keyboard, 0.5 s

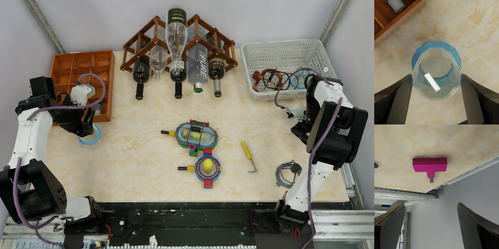R 434 889 393, 22 92 -32, 85 -2 53, 68. L -387 816 454, 26 86 44, 86 0 -51, 63. Camera 957, -3 87 48, 100 4 0

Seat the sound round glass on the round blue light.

L> d55 r20 s14 e1 x41
